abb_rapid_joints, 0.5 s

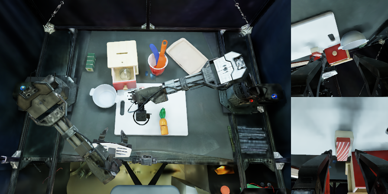R joints 9 35 -16 -21 75 -75, -10 30 53, 34 -1 -94, -3 100 -3, 44. L joints -47 34 -14 26 107 53, -202 144 114, 73 8 -68, 10 97 23, 55. Camera -316 14 894, 33 0 -94, 1 -100 1
T_ROB_R: MoveAbsJ [9.0,35.0,-15.5,-20.7,74.7,-75.0], vmax, fine, tool0;
T_ROB_R: g_MoveTo 43.8;
T_ROB_L: MoveAbsJ [-46.9,34.1,-14.2,26.1,107.2,53.1], vmax, fine, tool0;
T_ROB_L: g_MoveTo 55.3;

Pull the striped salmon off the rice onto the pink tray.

T_ROB_R: MoveAbsJ [8.3,34.8,-15.0,-20.7,74.4,-74.7], vmax, fine, tool0;
T_ROB_R: g_MoveTo 0.0;
T_ROB_L: g_MoveTo 56.3;
